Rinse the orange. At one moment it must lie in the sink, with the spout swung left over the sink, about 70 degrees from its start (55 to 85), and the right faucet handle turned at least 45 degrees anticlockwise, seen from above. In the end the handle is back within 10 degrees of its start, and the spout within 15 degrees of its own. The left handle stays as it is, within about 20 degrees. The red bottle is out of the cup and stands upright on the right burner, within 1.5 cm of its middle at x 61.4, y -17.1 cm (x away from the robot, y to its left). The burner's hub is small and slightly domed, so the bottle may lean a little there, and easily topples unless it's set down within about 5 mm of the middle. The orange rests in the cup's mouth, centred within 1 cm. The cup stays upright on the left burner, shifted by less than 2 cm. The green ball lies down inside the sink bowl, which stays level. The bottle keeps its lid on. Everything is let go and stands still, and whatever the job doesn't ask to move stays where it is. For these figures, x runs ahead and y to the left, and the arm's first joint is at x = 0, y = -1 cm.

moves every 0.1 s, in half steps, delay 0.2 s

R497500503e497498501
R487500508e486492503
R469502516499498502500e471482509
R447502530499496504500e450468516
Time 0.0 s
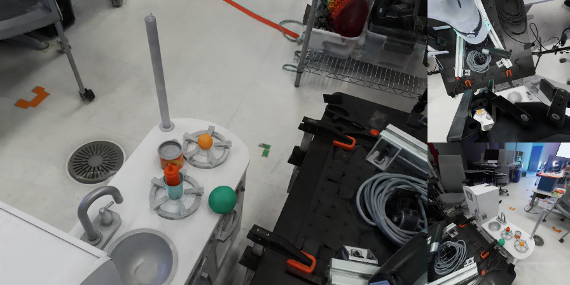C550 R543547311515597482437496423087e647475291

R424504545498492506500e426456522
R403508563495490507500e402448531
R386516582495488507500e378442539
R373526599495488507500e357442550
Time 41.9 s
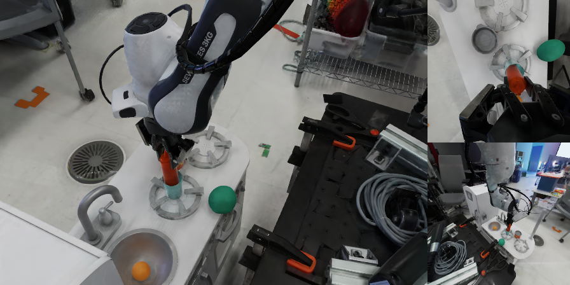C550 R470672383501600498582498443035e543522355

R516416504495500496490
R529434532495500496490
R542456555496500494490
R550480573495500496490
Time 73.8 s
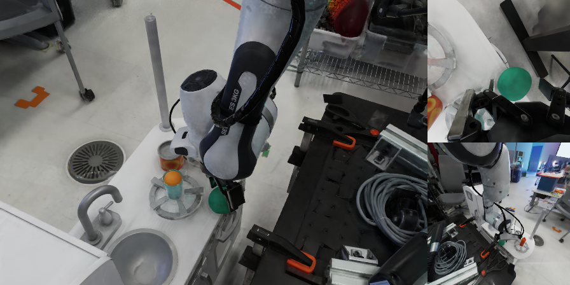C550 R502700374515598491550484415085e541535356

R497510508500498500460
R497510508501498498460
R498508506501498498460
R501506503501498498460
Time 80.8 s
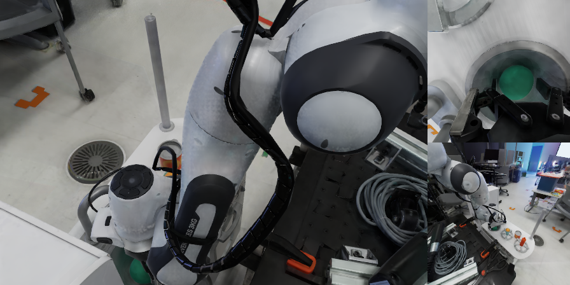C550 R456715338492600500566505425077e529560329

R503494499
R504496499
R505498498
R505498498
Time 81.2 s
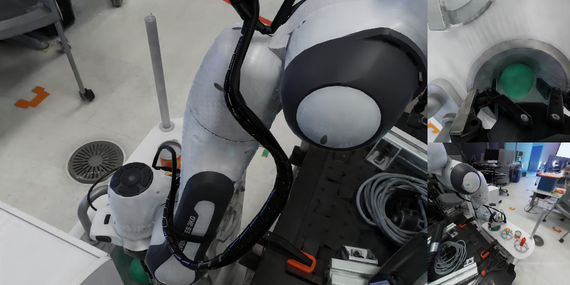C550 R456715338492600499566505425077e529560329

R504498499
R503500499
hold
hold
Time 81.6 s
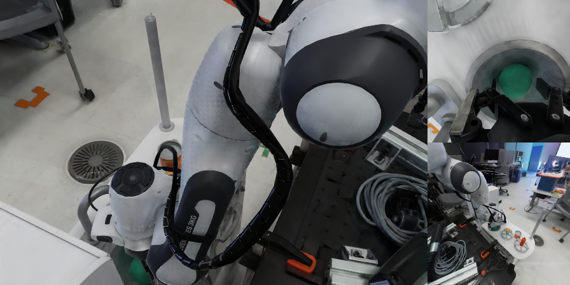C550 R457714338492600499566505425077e529559329

R502470501
R504440501501500498500
R509394503499500496500
R517360506498500493500
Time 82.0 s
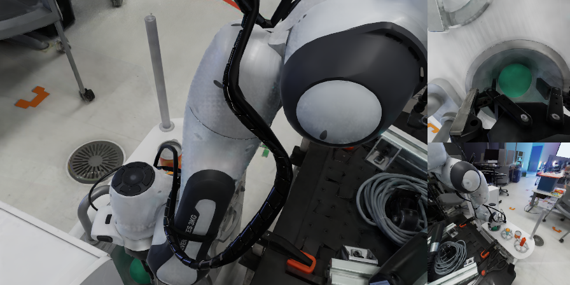C550 R456712337492600499566505425077e529555330

R531338513497502490500
R549330518496500488500
R568336524497500486508
R577342528497500486508
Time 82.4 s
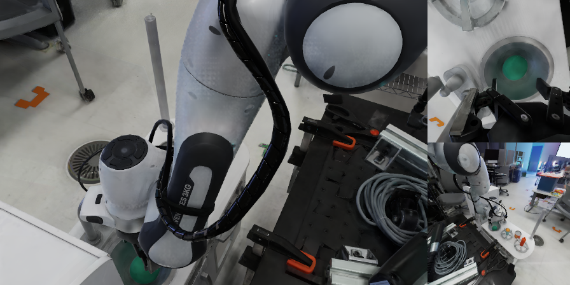C550 R456693340492600499565504425077e529538332

R574366524496500488510
R567386520498498489500
R549428511497498490500
R531460503499498491500
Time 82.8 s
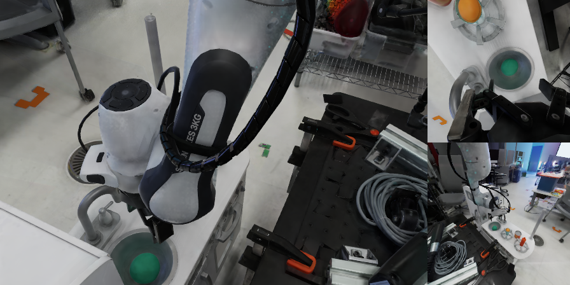C550 R463672344495600497565501424087e534518335

R518486498500500494500
R507498498
hold
R497500503
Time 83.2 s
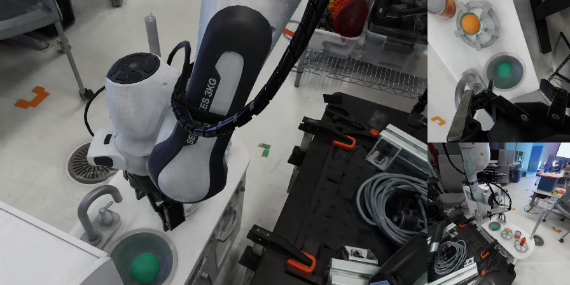C550 R468667344497600496566499425087e537511336

R495500502
R492498504
R492498504
R492500504
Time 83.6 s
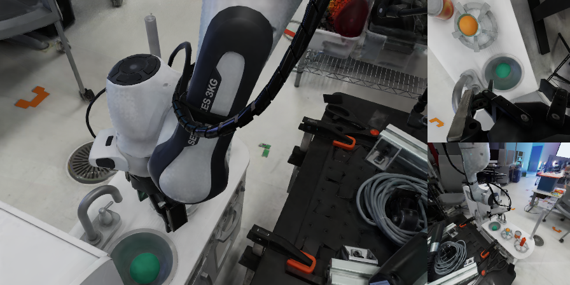C550 R468667344498600496566498425087e537511336

R495500502
hold
hold
R501504498
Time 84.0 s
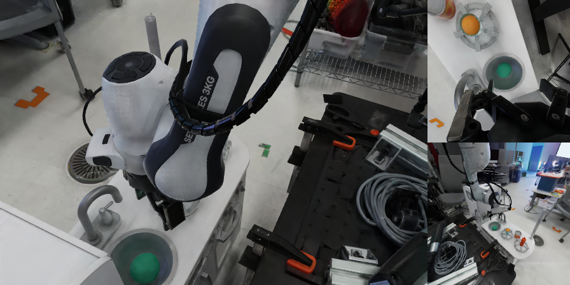C550 R467666345499600497566498425087e537511336

R501504498
R500504500
R502504501
R501504503
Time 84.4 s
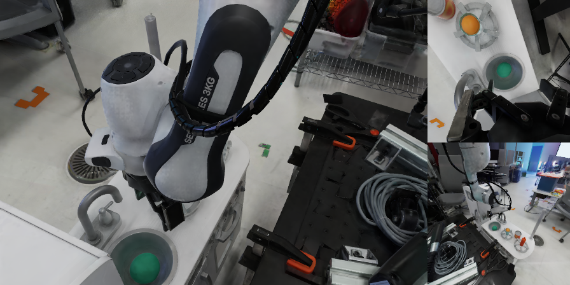C550 R467666344499600497566498424087e537511336

R501504503
R501504503
R501504503
hold
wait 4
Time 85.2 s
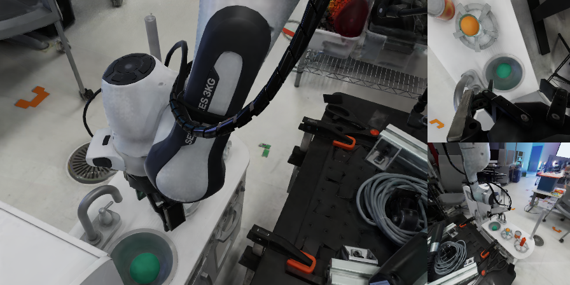C550 R468667345499600497565498424087e537511336

hold
hold
hold
hold
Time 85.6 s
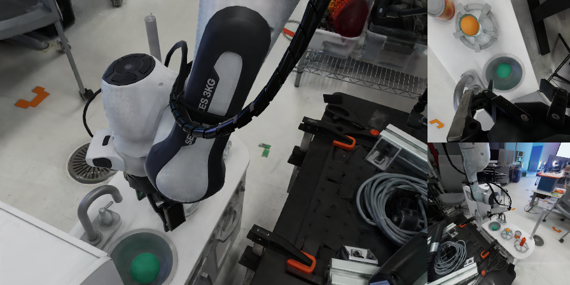C550 R468667345499600497565498424087e537511336

done
